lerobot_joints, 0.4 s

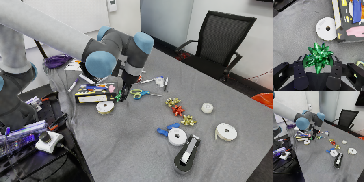R joints -222 -63 93 -98 -92 176, 476 -265 143, -30 22 -93, 62 79 -1, 49. Camera 271 -718 617, 39 62 -68, 82 -57 -5
{"j1.pos": -222.4, "j2.pos": -63.4, "j3.pos": 93.2, "j4.pos": -97.8, "j5.pos": -92.0, "j6.pos": 176.2, "grip.pos": 58}

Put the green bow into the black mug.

{"j1.pos": -207.2, "j2.pos": -82.1, "j3.pos": 114.8, "j4.pos": -115.2, "j5.pos": -88.8, "j6.pos": 190.6, "grip.pos": 11}
